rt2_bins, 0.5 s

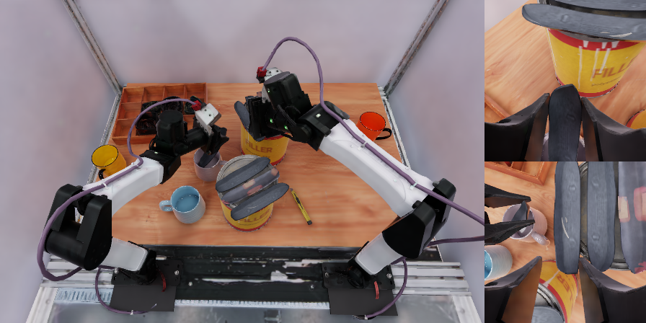R 343 -16 260, 65 43 -63, 43 -89 -16, 41. L 379 92 174, 63 -73 -27, -77 -64 -7, 36. Camera -118 12 854, 51 2 -86, 2 -100 -2

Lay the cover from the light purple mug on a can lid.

0 97 102 143 137 95 173 134 114 111 160 169 155 126 255
